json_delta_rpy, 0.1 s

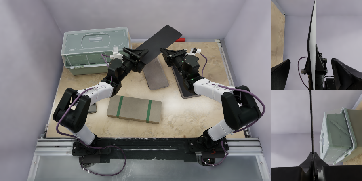R 432 -90 274, 93 36 -1, -1 -2 -100, 2. L 396 9 269, 79 -61 -3, 2 -2 100, 78. Camera -177 51 966, 48 1 -88, -3 -100 -3

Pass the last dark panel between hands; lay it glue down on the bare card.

{"right": {"position": {"x": -0.6, "y": 1.4, "z": 0.0}, "rotation": {"roll": -0.1, "pitch": 0.0, "yaw": 0.3}, "grip": 0.00}, "left": {"grip": 1.00}}
